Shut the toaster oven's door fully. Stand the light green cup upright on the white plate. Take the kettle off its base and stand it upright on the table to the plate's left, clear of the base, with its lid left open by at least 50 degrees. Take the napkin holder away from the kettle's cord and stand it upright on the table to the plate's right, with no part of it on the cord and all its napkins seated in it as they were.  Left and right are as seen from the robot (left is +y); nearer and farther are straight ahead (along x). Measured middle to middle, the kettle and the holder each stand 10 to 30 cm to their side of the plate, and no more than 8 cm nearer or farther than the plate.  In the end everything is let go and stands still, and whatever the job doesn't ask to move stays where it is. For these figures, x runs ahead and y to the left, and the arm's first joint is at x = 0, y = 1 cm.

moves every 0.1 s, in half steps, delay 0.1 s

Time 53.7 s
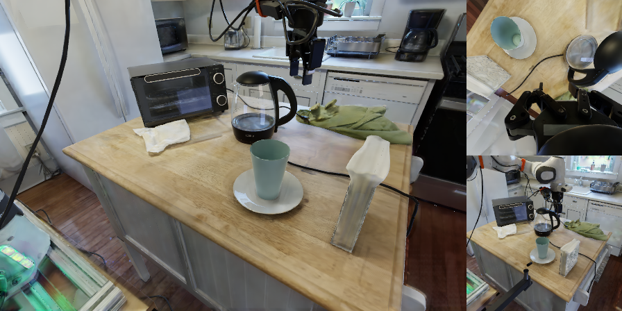C534 R539539399504600507479494597067e423460355

R491496565490530502500
R488494575490534502500
R492494562490528502500
R491496565492528503500
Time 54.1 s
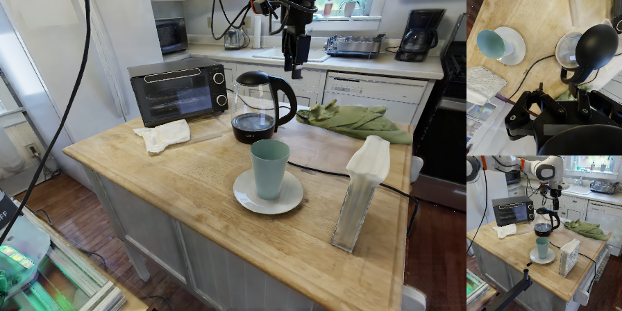C534 R536538409503600505492495600067e424464359

R492498562493526501500
R492498562495526502500
R493498560496524500500
R494498554497522501500
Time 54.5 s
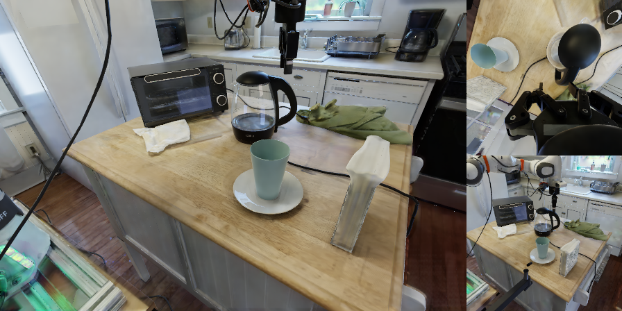C534 R534538420501600501505499600067e426469364

R497498539497516501500
R498498533499514502500
R499498529500512500500
R499498527500512500500
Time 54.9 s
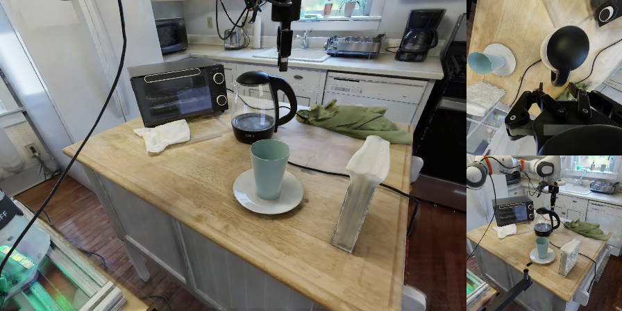C534 R533537425501600500511500599067e428473366

R498498526500512500500
R498498526499512502500
R498500526501512503500
R499500524502510501500
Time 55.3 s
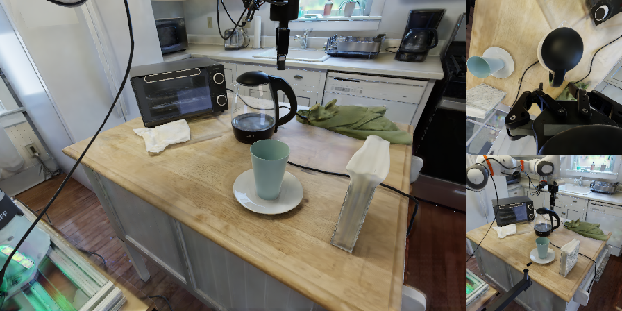C534 R532537428500600499515501599067e429476368

R501500519502508501500
R500500513502506501500
R500500509502506501500
R500500509502506501500
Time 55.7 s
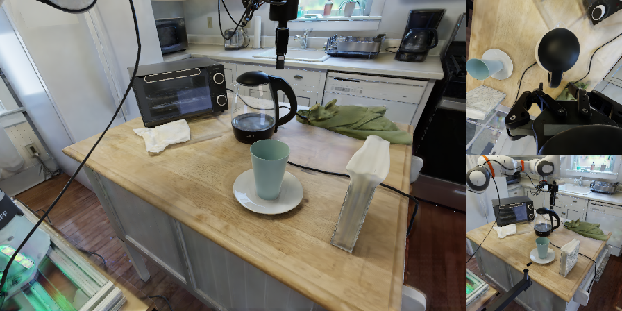C534 R532537430500600499517501599067e430478368

R500500509
R498500508
R499500506
hold
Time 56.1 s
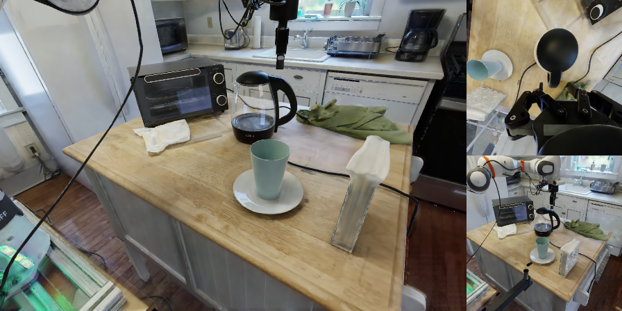C534 R532537430499600500518501598067e431479368

hold
hold
hold
hold
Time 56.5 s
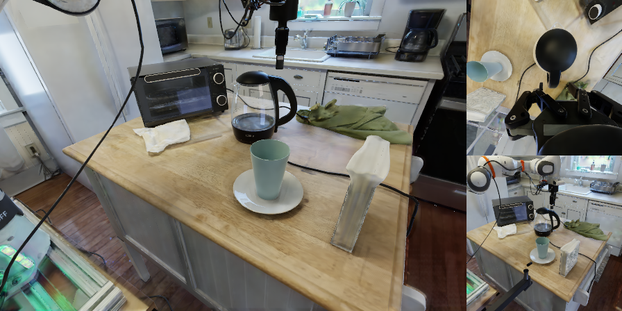C534 R532537431499600500519500598067e431479368

R498516504502500505500
R497532505502502513500
R499558506502502513500
R504574505502502513500
R504564505501502507500
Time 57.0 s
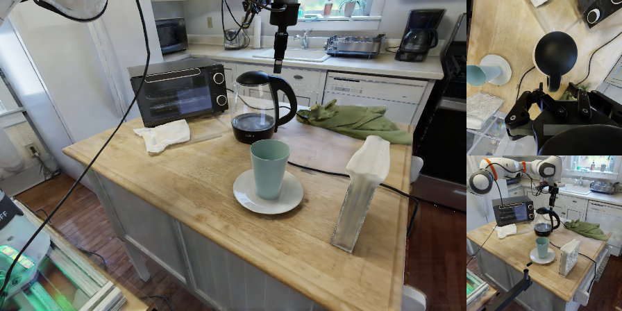C534 R530540431494600501520500598067e433482368

R503558506
R503546506
R504538509
R505534507
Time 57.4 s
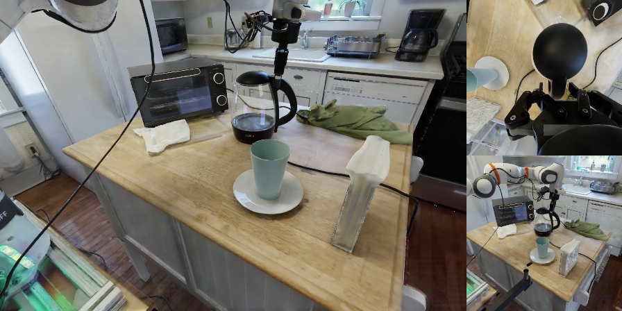C534 R530550431489599501521502598067e436487368

R504530505
R503528504
R501524503
R501524503
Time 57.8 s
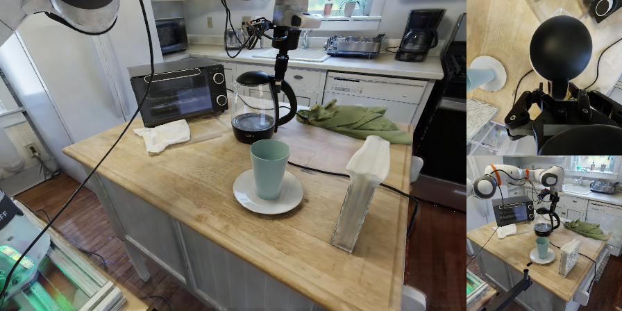C534 R531554431490599501521501598067e436488369

R501524503
R501526503
R499522502
R499518502
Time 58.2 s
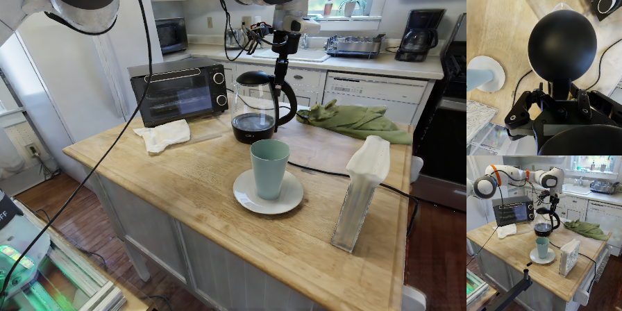C534 R531557431490599501522501598067e436488369

R499512502
R499506502
R501504503
R501504503
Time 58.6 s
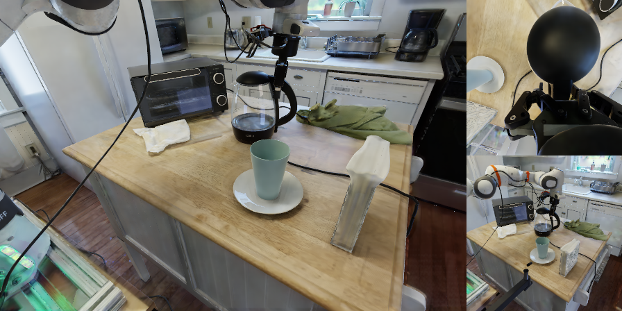C534 R531559432490599501522501598067e435488369

R496504498
R494504495
R492502489
R495500488
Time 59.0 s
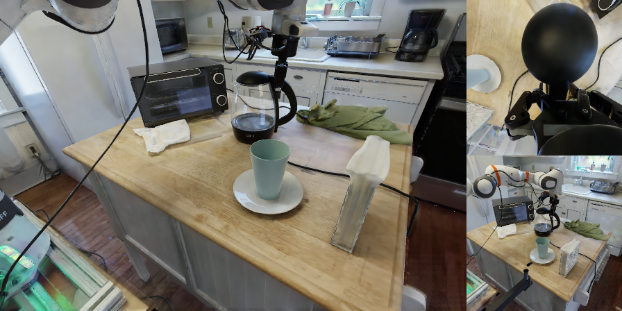C534 R532560433492600502521500598067e435487370

R497498489
R499498493
hold
hold
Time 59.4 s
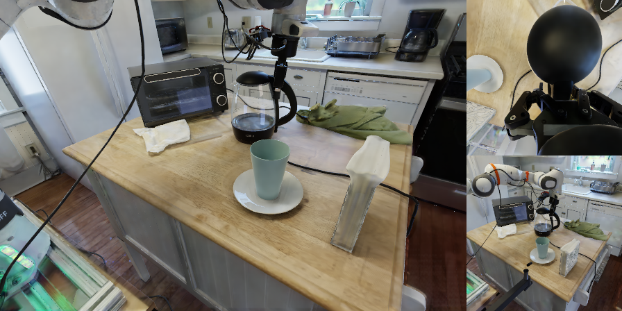C534 R531559432491600502521500598067e434486370

hold
hold
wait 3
R504502502500500500460
R504502502500500500460
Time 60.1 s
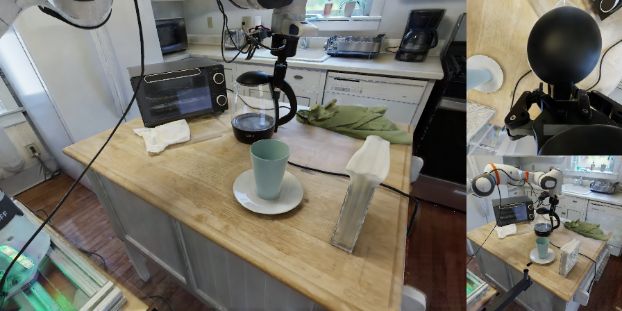C534 R531559432491600502521500598066e434485370

R502502501500500500460
R504502502500500500460
R500502500500500500460
R497504501499500502463
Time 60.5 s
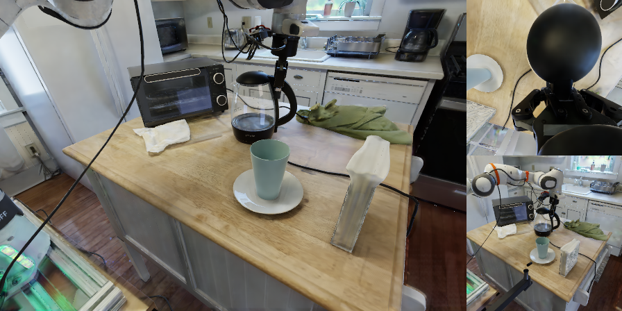C534 R532559432492600502521500598035e434485370

R497504501499500502467
R497504501499500502467
R497504501499500502467
R497504501
R497504501
R497504501
R497504501
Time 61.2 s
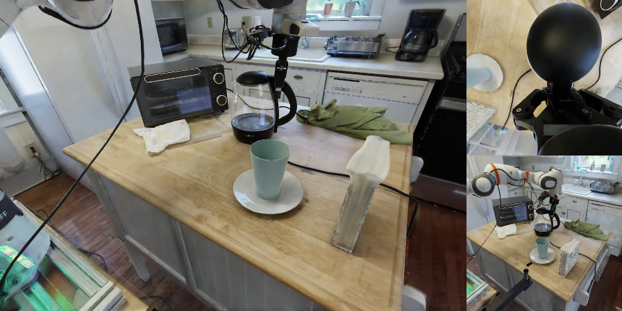C534 R532559432492600502521500598033e434485370

R496484500
R494464499
R475450478
R459436458
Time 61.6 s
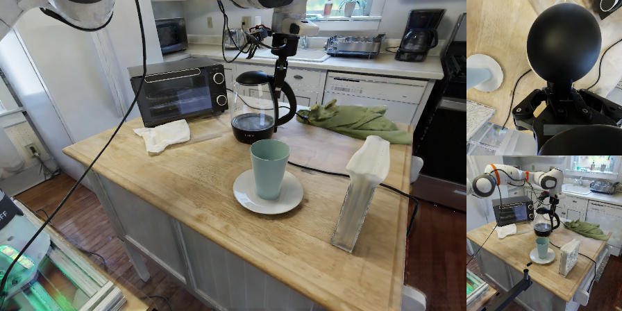C534 R531559432491600501520500598033e434485370

R460436456
R445438442
R435444430
R423448419505498496490
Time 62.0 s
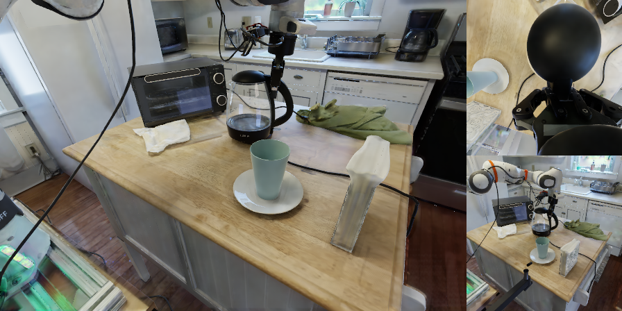C534 R527557428489599500521503598033e430480369

R429452429505496496490
R420452424506496497490
R417454422507496495490
R411456415507498495490
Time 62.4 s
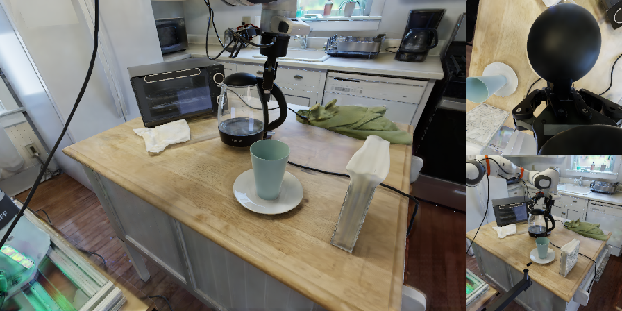C534 R521557420489599498521504598033e424469367

R424456430507498495490
R420456429509496496490
R418458428510496494490
R416460420508496493490
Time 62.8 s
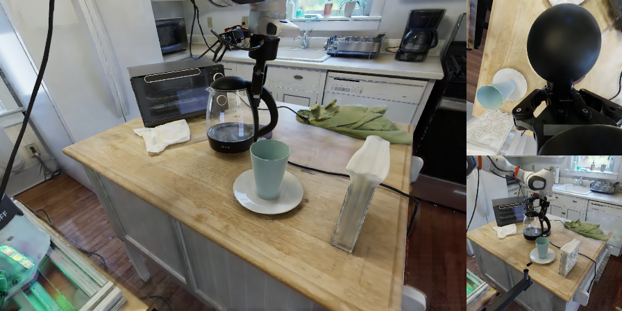C534 R512557410489599498521505598033e415458361

R427458432508496493490
R423458432510496494490
R421458431510496494490
R417460425510496494490
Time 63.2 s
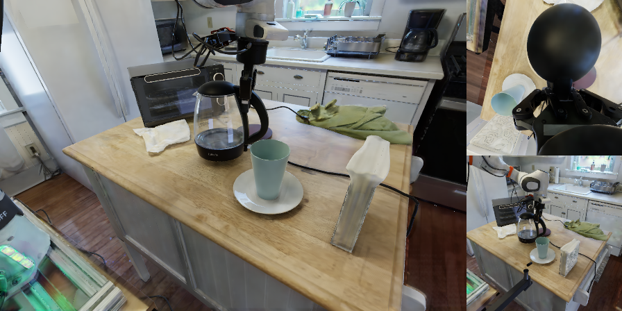C534 R503557401488599497521505598033e409451354

R428460439510498494490
R430462443511498492490
R436464450511498492490
R440466455511498492490
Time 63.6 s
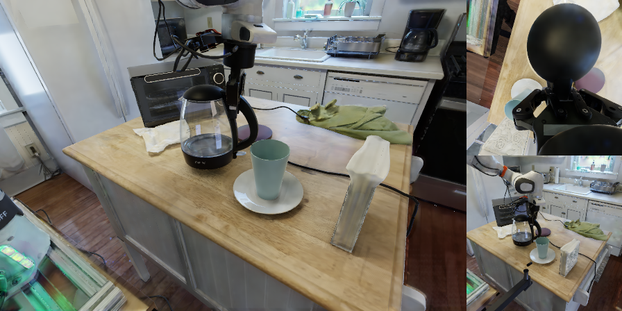C534 R495557392488599497519505598033e404445346

R444466460511500492490
R452466466511500492490
R461464475509500491490
R468468483509502491490
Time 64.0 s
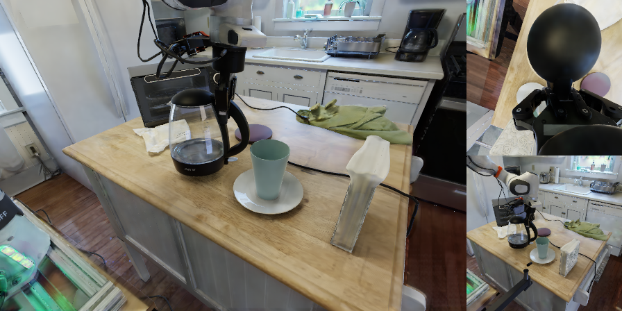C534 R489558386488599497518505598033e400442339

R474472489509502491490
R478478491509502491490
R480480492509500491490
R481480490509500491490
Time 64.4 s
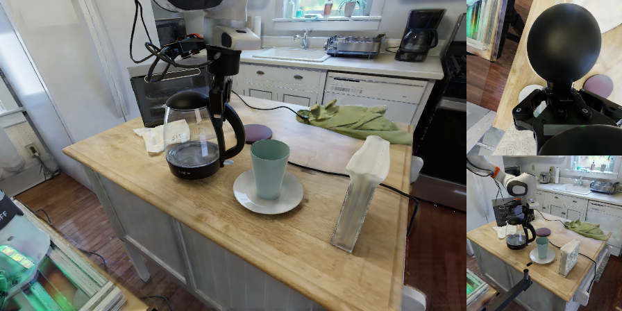C534 R487559384488599497519505598033e398441337

R484476492509500491490
R487470495509500491490
R489466499509500491490
R491464500509500491490
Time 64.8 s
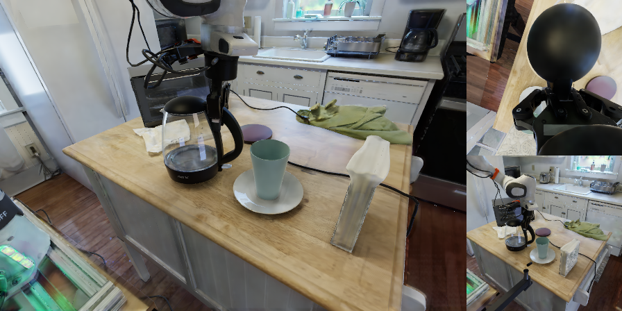C534 R486561383488599497519505598033e398441336

R491462500509500491490
R491464500509502491490
R492464503511502492490
R494464503510502494490
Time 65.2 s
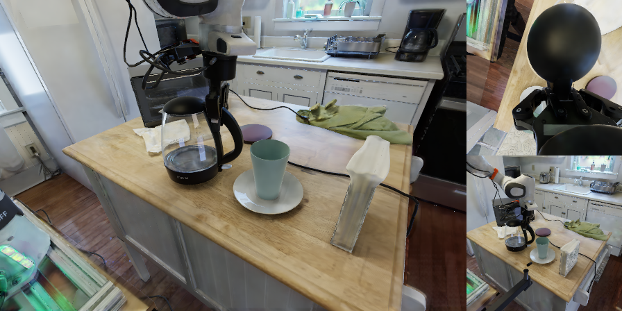C534 R485561382489599497519505598033e397440335

R497468505509500496490
R502474505506500497490
R503484506
R506496505
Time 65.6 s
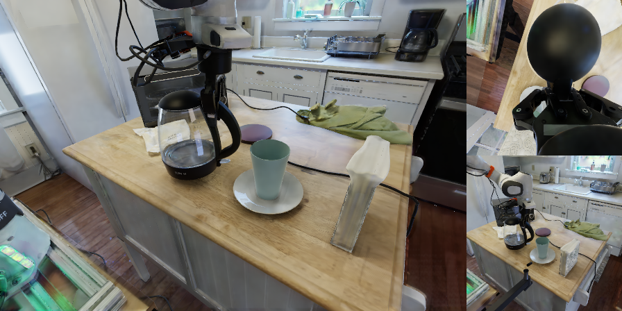C534 R484557382491600501519501598033e394439330

R505504503
R506508501
R506508501
R506506501
R508506502
R508504502
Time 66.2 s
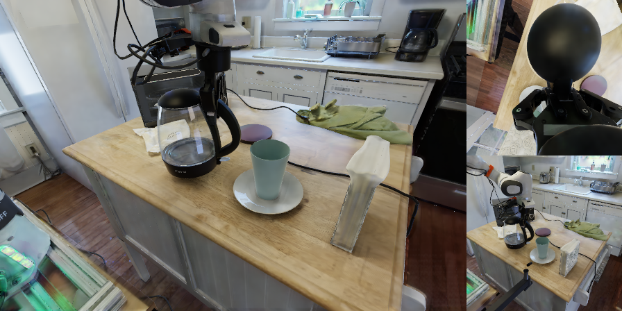C534 R484556382492600502519499598033e394439329

R506502501
R505500503
R505496503
R505496503
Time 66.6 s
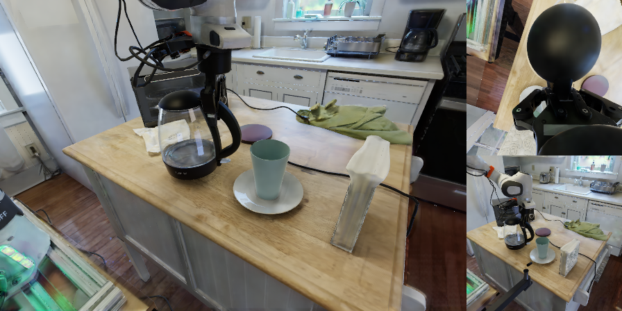C534 R484557382492600502519500598033e394439330

R504496502
hold
hold
R496500500
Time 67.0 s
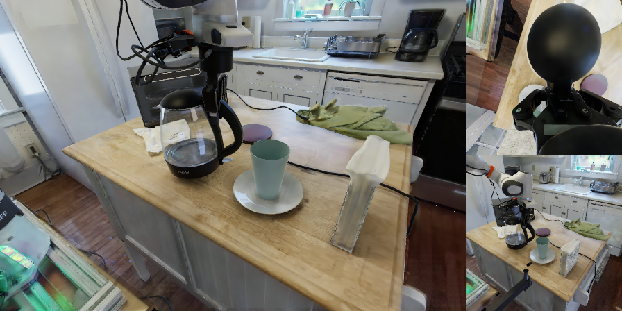C534 R485556383492600501519500598033e394439330

R496500500
R496500500
R496500500
R496500500
R496500500
R496500500
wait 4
R499508502
R499514502
R499520502
R500524500
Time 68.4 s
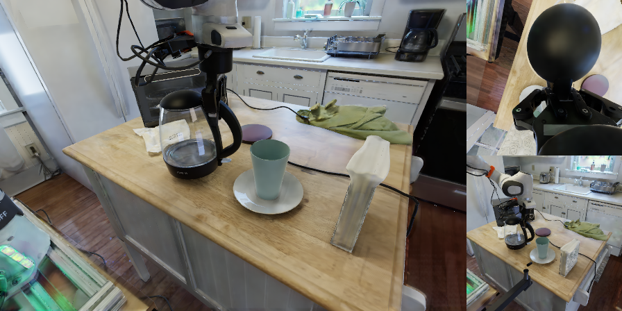C534 R485557382491600501519500598033e395439331

R500526500
R502528501
R504524502
R505520503
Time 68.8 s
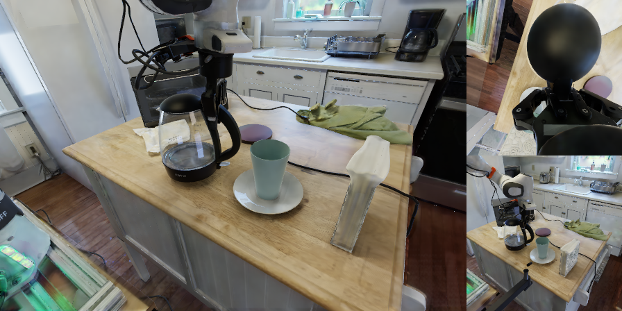C534 R484559382490599500520502598033e396440332

R505516503
R505512503505498496490
R504512502505498496490
R504510502505496496535
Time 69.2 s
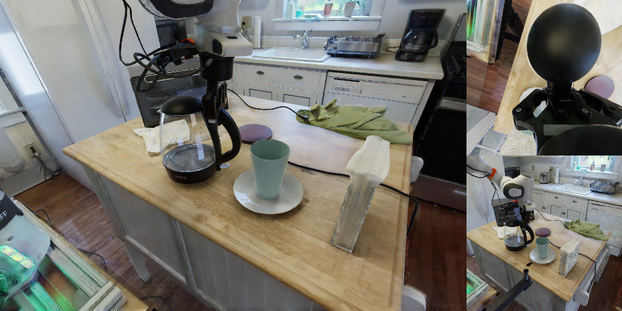C534 R484561382490599500521502598033e396440333

R502510501504496497535
R502508501504496497535
R500508500501498498527
R497512496501498498518
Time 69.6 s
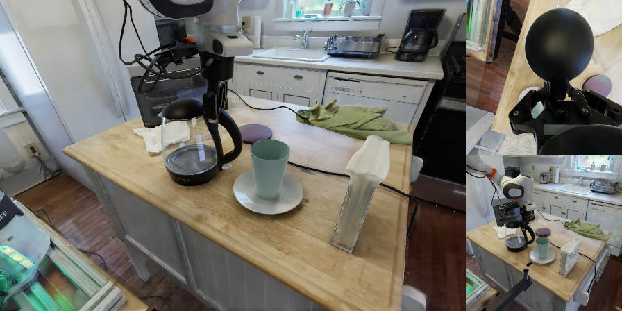C534 R485560383491600501520501598049e396440333

R496514495500498500509
R497514494
R496512495
R497508496
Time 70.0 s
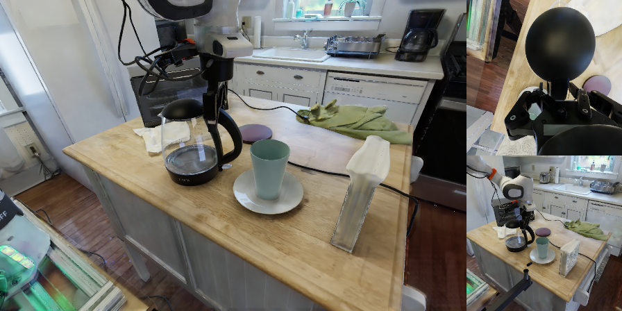C534 R485561383491600502519500598067e396440333

R499504497
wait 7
R502476501
R502454501
R502410501
